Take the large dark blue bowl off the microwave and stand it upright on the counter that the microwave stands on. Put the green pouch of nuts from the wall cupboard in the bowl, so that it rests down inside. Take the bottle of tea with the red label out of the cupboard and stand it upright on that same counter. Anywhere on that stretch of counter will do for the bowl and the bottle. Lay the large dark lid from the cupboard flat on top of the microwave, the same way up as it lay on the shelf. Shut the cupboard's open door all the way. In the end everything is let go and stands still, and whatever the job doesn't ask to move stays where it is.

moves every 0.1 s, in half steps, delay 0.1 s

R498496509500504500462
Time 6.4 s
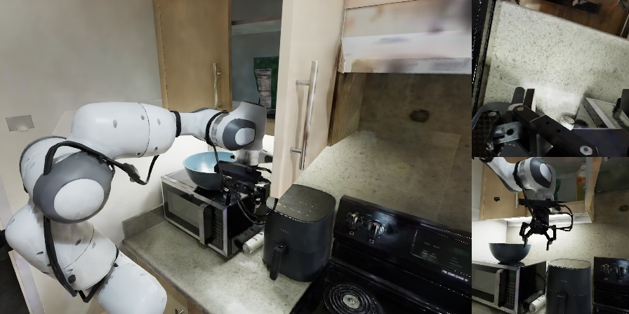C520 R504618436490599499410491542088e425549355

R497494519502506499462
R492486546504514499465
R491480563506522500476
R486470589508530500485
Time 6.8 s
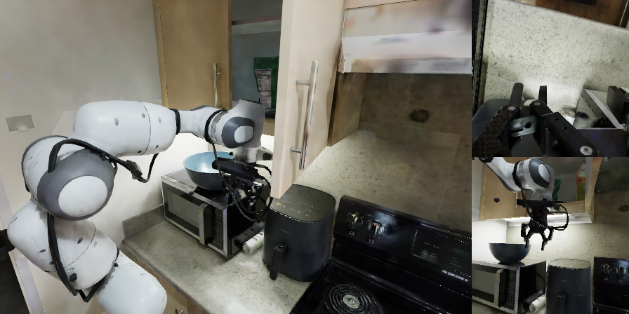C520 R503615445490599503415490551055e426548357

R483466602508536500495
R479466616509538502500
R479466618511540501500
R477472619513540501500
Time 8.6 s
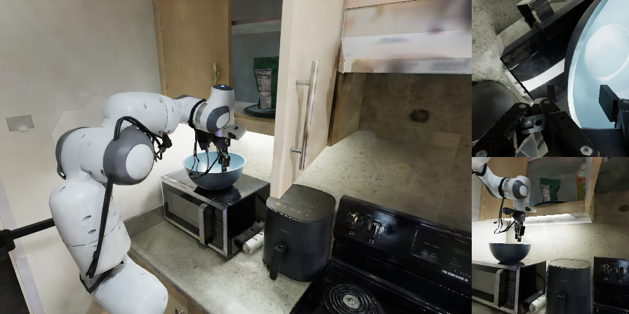C520 R487606504497595531471469591050e433547377

R497542513
R500548515
R500544515
R499530511
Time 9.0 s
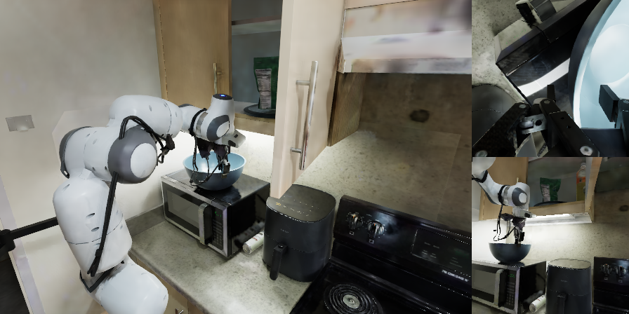C520 R487616507497595531471469591050e434547379

R498518507
R499504502500498500460
R498500501500498500460
R498500501500500500460
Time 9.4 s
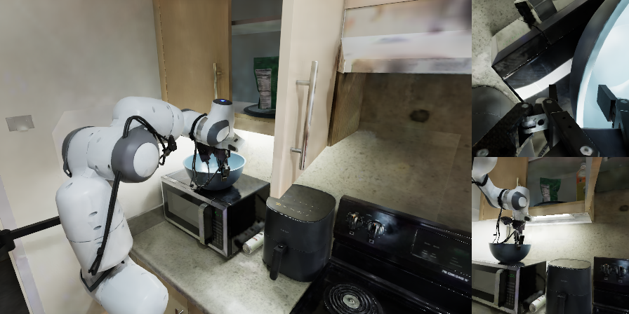C520 R486618507497595531471469591037e435547379

R500500500500500500464
R500500500500500500473
R500500500500500500483
R500500500500500500493
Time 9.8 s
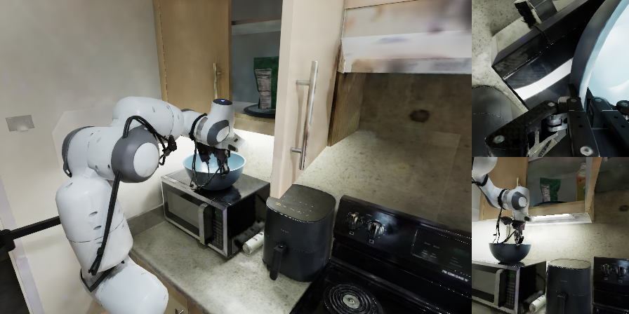C520 R486618507497595531471470591006e435547379

R500498500500500500494
R500498500500500500494
R498490499500500500494
R497482497
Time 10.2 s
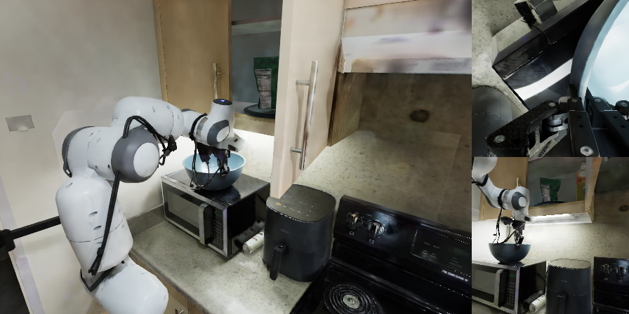C520 R486618507497595531471470591006e434547379

R489460484
R486448471500498500494
R477458434500488500494
R474480408501478502494
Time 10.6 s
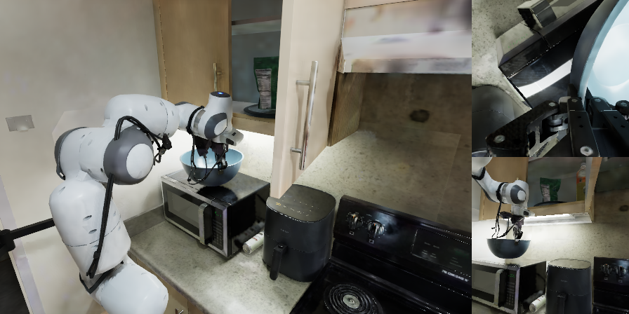C520 R483609501496595530467470589006e430547372

R466496381502474501494
R462496372502472501494
R458496366502470499494
R461498368502470501494
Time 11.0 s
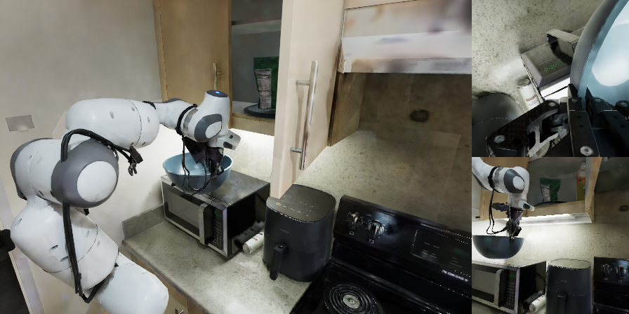C520 R476608474489595529448470580006e420551353

R470506369502470501494
R477514365500470500494
R497534372500476500494
R509552377500478500494
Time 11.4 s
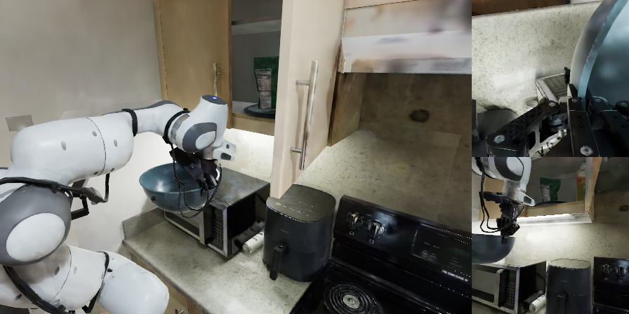C520 R471611446483595526433469567006e412559335

R535576397502484499494
R552588413502490499494
R568598439
R576602454
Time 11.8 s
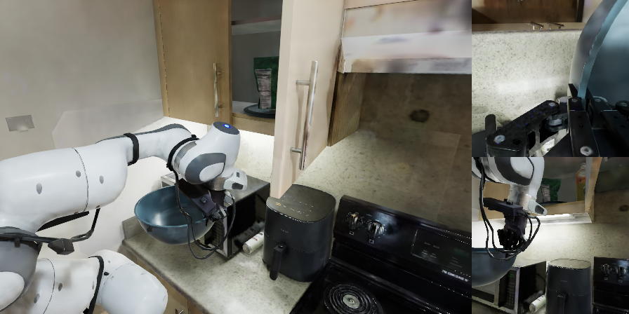C520 R481629426481595525427469561006e409563328

R583604470500502500494
R585604478500504500494
R586604482502506499494
R586602482502506499494
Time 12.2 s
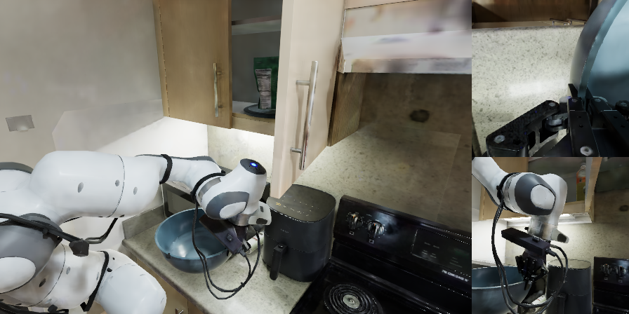C520 R499652421481595526429469564006e418557337

R582598481500506500494
R577594487
R562580493502504501494
R548570493
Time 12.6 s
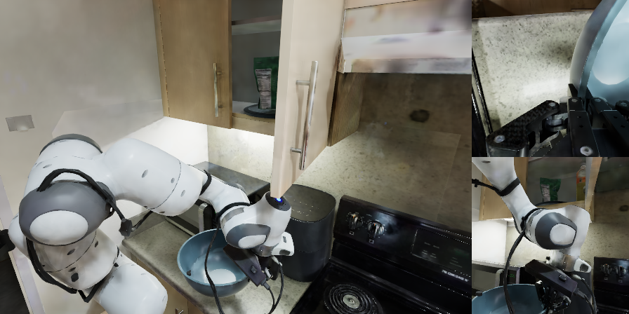C520 R515672416482595526432469567006e434550351

R524556497
R513552501
R505542503
R501534504
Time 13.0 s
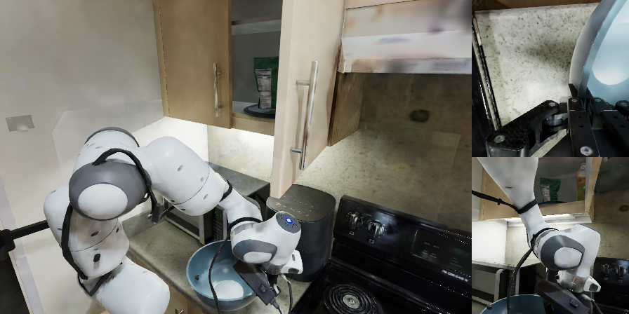C520 R519684416482595526432469567006e444548361

R499520502
R499512502
R500506500
hold
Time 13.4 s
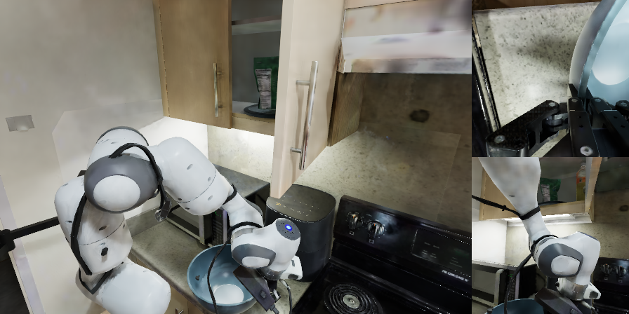C520 R519687416482595527432469567006e446548365

hold
hold
hold
R501498502500500500540
R500498500500500500540
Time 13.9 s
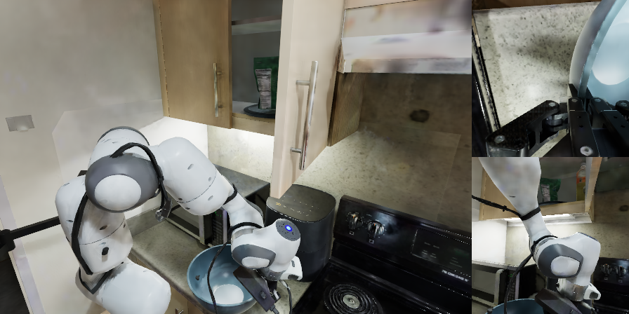C520 R519687416482595527432468567009e446548365

R500498500500502500540
R498500501500502500530
R498500501500500500521
R499500498499500498512
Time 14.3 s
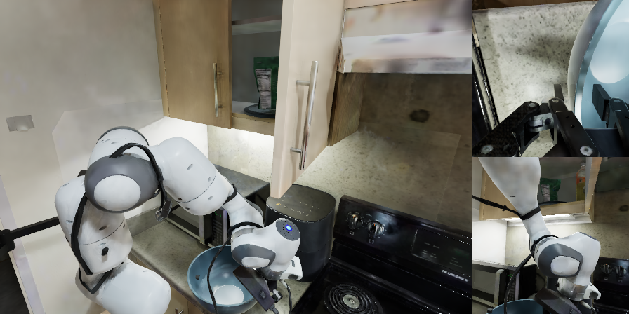C520 R519687416482595527433468567047e446548365

hold
hold
hold
hold
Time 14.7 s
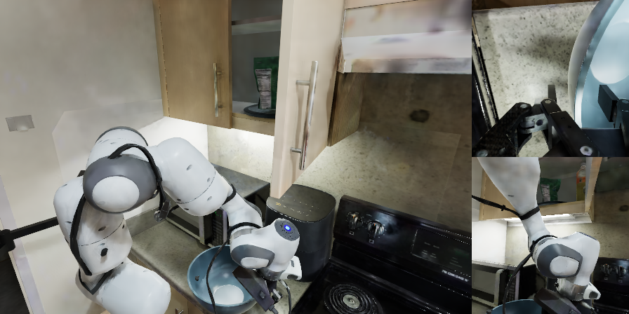C520 R519687416483595527433469567048e445548364

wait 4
R503490497
R505478495
R508448492498498499500
R513426486497496497500
R518424503491490482500
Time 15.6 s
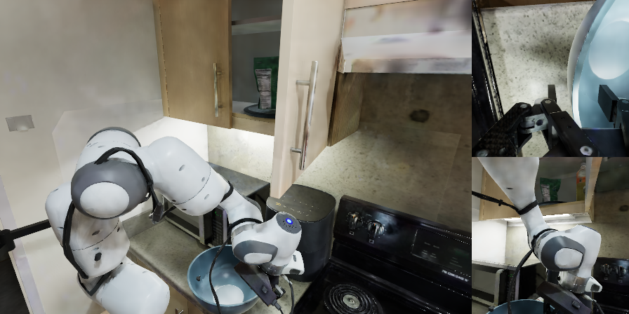C520 R521677415485596525431471566048e441548359

R519438522484486471500
R518452541477484463500
R521454538477482461500
R524450533478482460500
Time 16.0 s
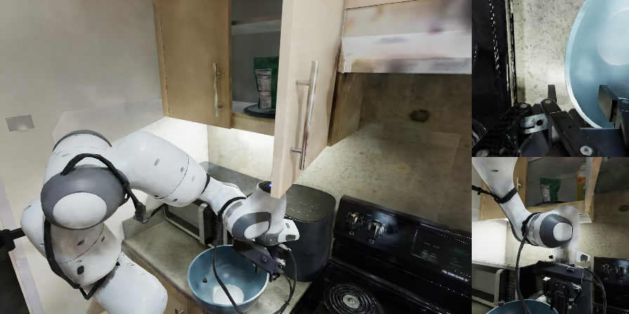C520 R526664421508599511419500558048e432549355

R520452536478482460500
R522454535478480460500
R522454535478480460500
R522448535478482460500
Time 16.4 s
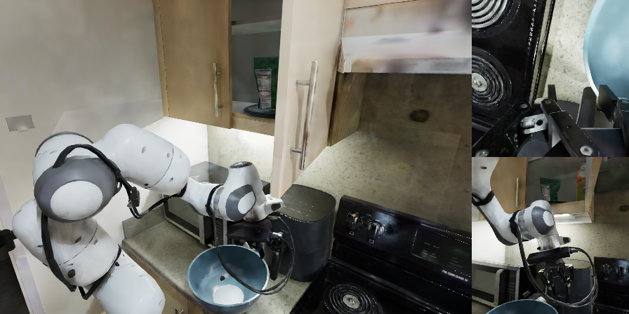C520 R531654429536593499416533542048e426548357

R523444537480482458500
R520440540482480457500
R518436541484478459500
R512428542486478458500
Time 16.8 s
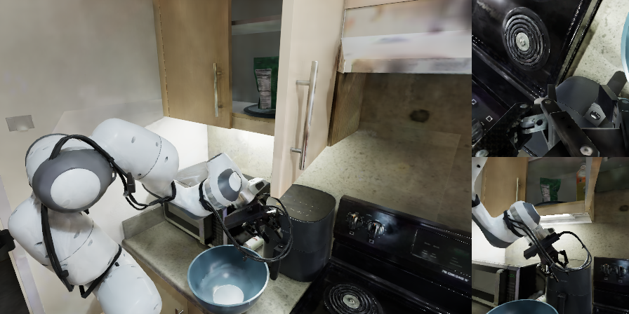C520 R535641438564577495426563522048e420549360

R510422543489476460500
R504416545491474459500
R500410544493472460500
R490400546497470461500
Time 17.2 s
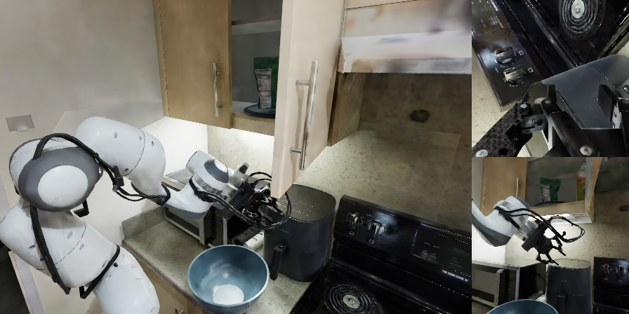C520 R536622449584554505446584503048e413550359

R486394546500468463500
R479386545505466465500
R476384546508464469500
R469378544509462473500
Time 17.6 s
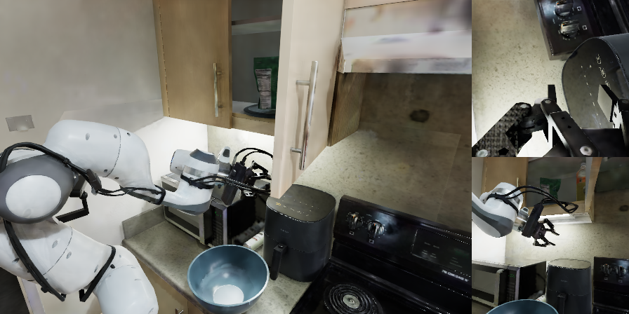C520 R532597459591529529471595495048e406554354

R466380541512464476500
R462380542512464478500
R462380544512462478500
R464382541512462478500
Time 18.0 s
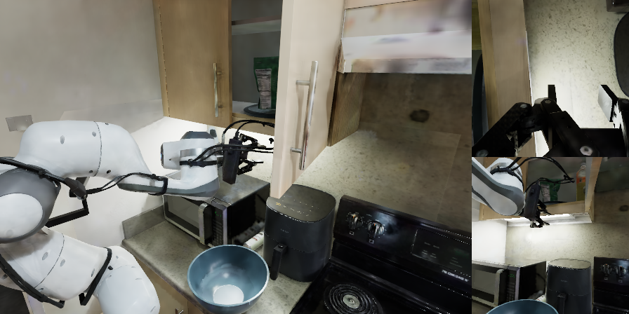C520 R523570468583510554490599498048e407556346

R466384541512462478500
R471404537512470482500
R478422531509476487500
R485452521504484493500
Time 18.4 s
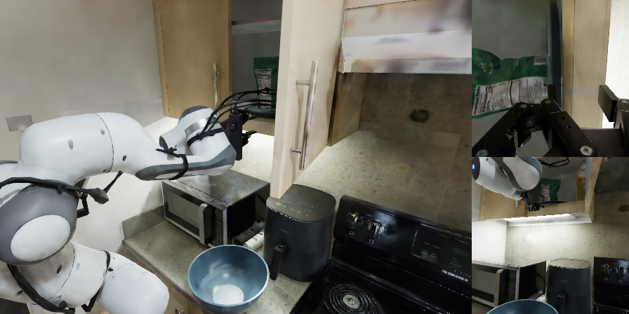C520 R516549475569494572504600505048e418556338

R489468513503488495500
R500492506
R501500504
R502502501
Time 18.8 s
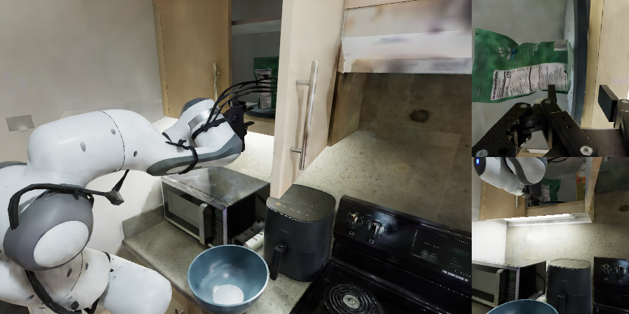C520 R515545477565491575506600507048e423555336

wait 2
R509504510
R516508520
R524508533
R524506535
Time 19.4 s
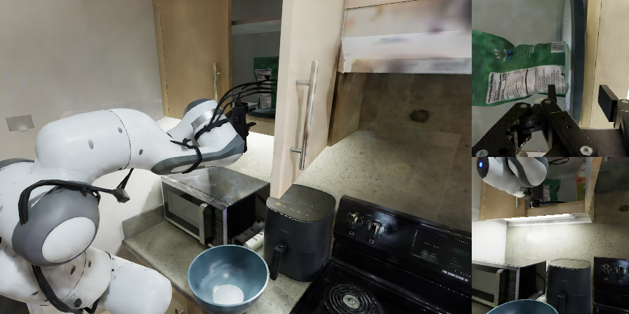C520 R518546481566491575506600507048e426554338

R523504531
R514504519
R511500516
R512500513
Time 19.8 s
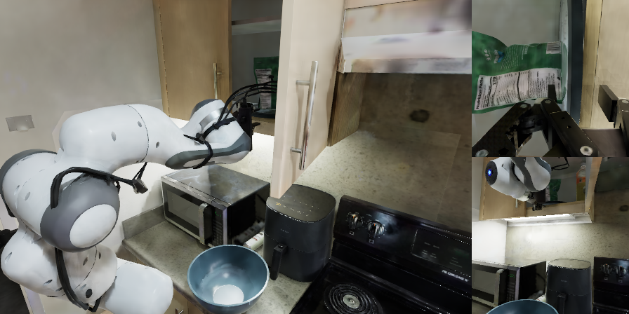C520 R521547485566491575506600507048e431552342

R513500515
R510500514
R509498510
R510500512
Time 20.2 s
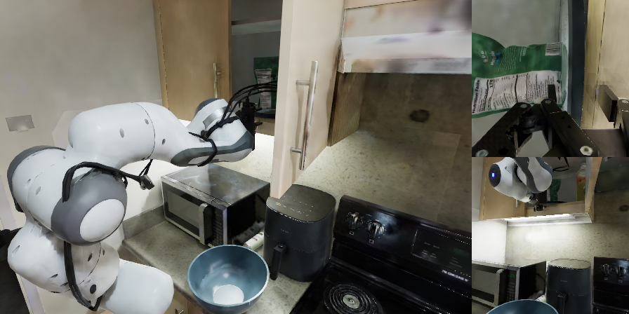C520 R524547488566491575506600507048e433551344

R510502514
R505500509500500500460
R502498501500500500460
R500496500500500500460e510502493
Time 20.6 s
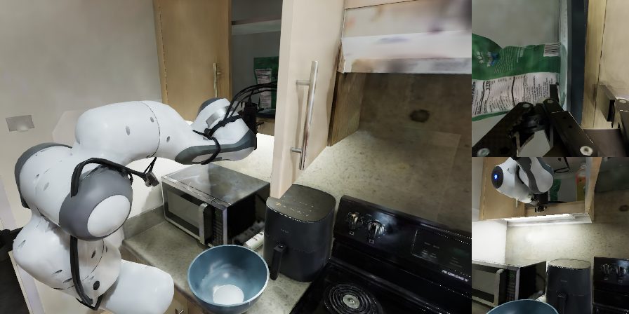C520 R525547489565492575505600506030e434551345

R502498499500500500465e511502495
R499500498500500500475
R499500496500500500484
R499504498500500500487
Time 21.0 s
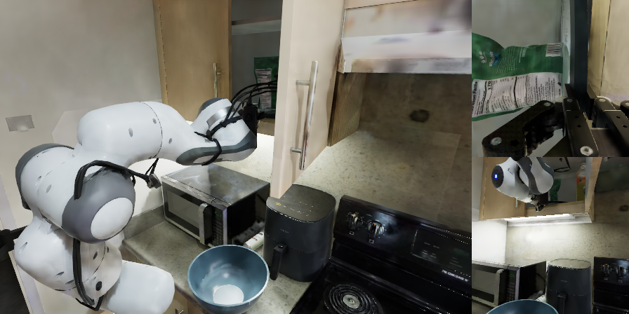C520 R525546489565491575506600507014e435551345

R499504498501500502487
R499502498501500502487
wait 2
R497500497
R495496495500500500490
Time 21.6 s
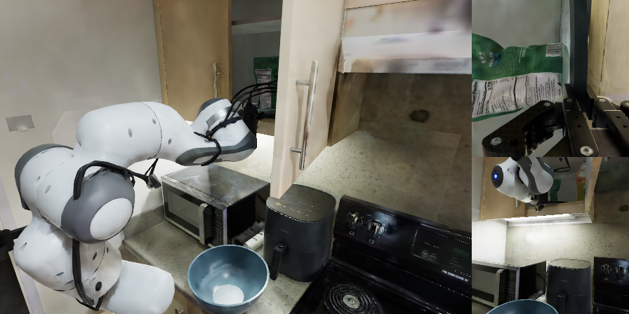C520 R524546489566491575505600507014e434552344

R488484487503500497490
R484474482505500495490
R476464467507500494490
R472462458507500494490
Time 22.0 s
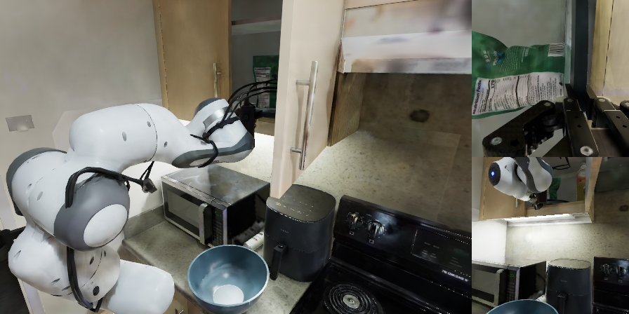C520 R521544485565489575506599509013e432554339

R466466437506500492490e476530436
R462470425504500493490e467538428
R459480414
R457480412505502496490
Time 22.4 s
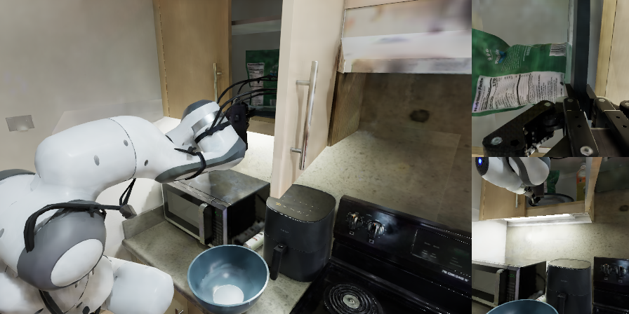C520 R514541470564486576508599511013e425561327

R453482414505500495490
R453488414503498495490
R448496404501494498490
R444498395503492497490e438584443
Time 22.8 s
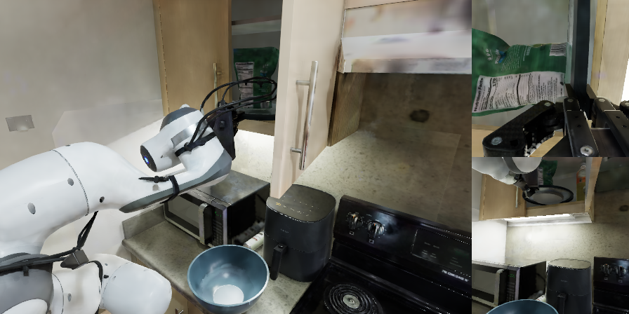C520 R503541452561485577509599512013e412574315

R437506387503490497490e433596446
R437510385503488497490
R426518398501488498490
R414522410501488498490
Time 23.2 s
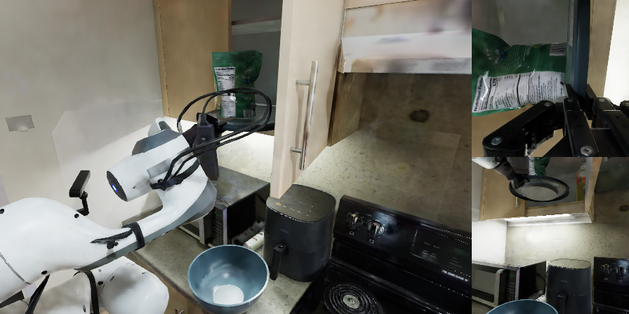C520 R488546430553484583508599514013e398592307

R403532459501486498490
R399540497501486498490
R406540551501488498490
R413534576504490499490
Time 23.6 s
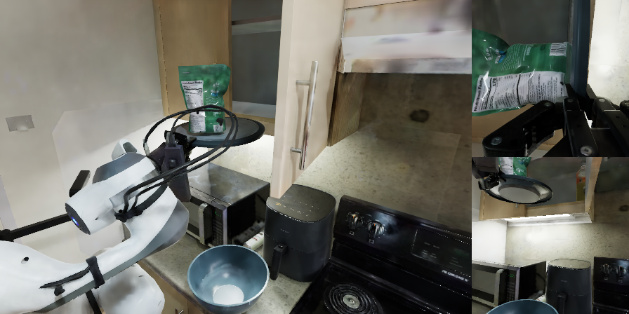C520 R466557428543485589506599514013e387607307

R420528591504492499490
R421528595503490497490
R423526594505492496490
R423526596506492498490
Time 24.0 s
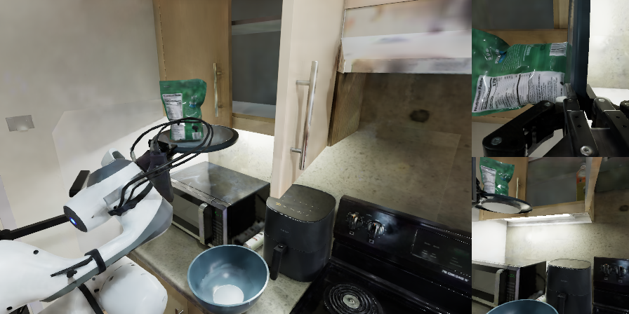C520 R449567448537485592505599514013e394608303

R421526597504490499490
R422524599503490497490
R427528602505492496490
R433536602505494496490
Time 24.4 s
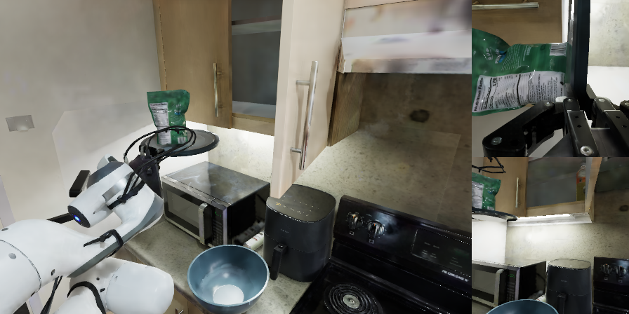C520 R433578469530485594504599514013e413591303

R452546603504498499490
R465550603504502499490
R492562598506508498490
R509570591506512498490
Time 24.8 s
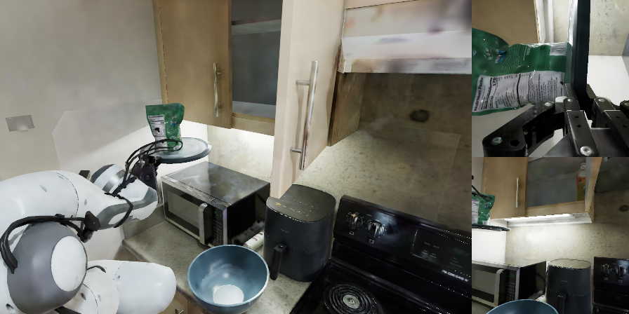C520 R427594490532486594504599513013e422565323

R542576575506518498490
R554574566506520498490
R562568557505520496490
R559566554503518497490
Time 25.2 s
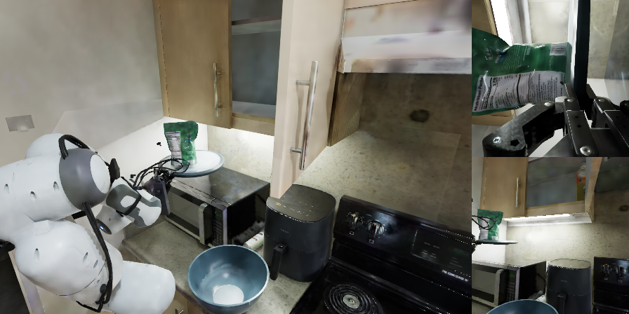C520 R440614502546486587507599512013e421551352

R551558548504516499490
R543550544506514498490
R527540536506508498490
R519536532504506499490
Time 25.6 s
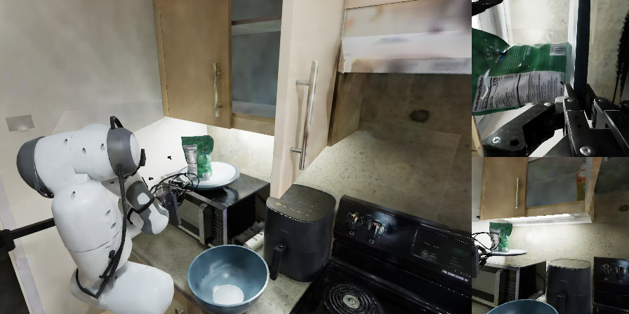C520 R451630510556487582508599511013e425548377

R509528524502502499490
R504524522
R499516517502498499490
R500512516
